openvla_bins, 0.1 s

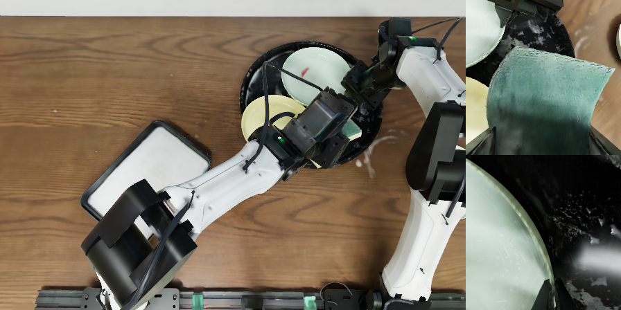R 286 -148 855, -22 17 96, 73 68 5, 4. L 201 -38 705, 58 -14 80, 71 57 -41, 54. Camera 789, -1 -33 -94

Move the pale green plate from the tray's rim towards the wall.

134 133 123 126 128 122 0 128 128 128 128 128 128 121
